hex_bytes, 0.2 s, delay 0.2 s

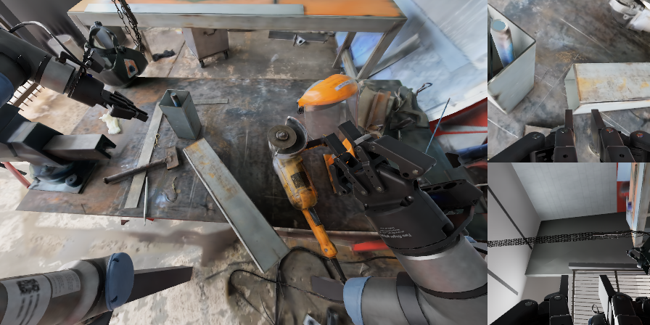R 143 213 167, -48 -22 85, -21 97 14, 30. L -341 389 402, 59 80 11, 47 -23 -85, 19. Camera 655, -3 87 50, 100 3 0

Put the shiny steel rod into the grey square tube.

800800800800800800A7257C93D81292F729561C85
